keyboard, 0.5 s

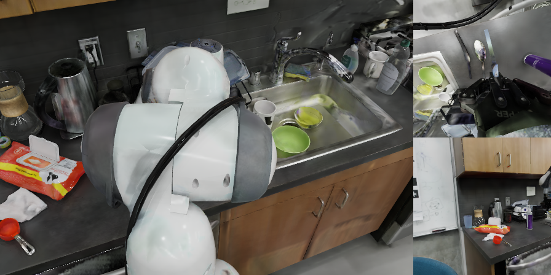R -9 746 754, -4 99 13, -98 -2 -19, 14. Camera 881, 1 70 71, 100 -2 0

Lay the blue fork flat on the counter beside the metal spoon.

> a12 f47 s21 k7 e1 l2 x14
